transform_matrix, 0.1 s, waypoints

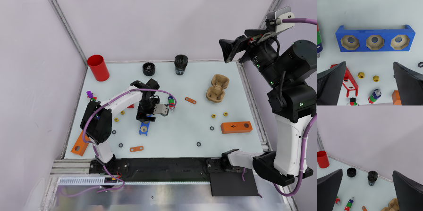R 270 -202 611, 91 39 15, 38 -92 8, 88. L 267 120 106, -3 -16 -99, -98 20 0, 82. Camera -183 30 969, 51 1 -86, 0 -100 -2
right matrix: -0.170 0.384 0.908 0.270 0.011 -0.920 0.391 -0.202 0.985 0.077 0.153 0.611; gripper: 0.088
left matrix: -0.198 -0.980 -0.031 0.267 -0.967 0.200 -0.155 0.120 0.158 -0.001 -0.987 0.106; gripper: 0.082

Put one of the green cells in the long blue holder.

right matrix: -0.171 0.384 0.908 0.270 0.011 -0.920 0.391 -0.203 0.985 0.076 0.153 0.611
left matrix: -0.278 -0.948 0.155 0.369 -0.950 0.295 0.102 0.092 -0.143 -0.119 -0.983 0.121; gripper: 0.056
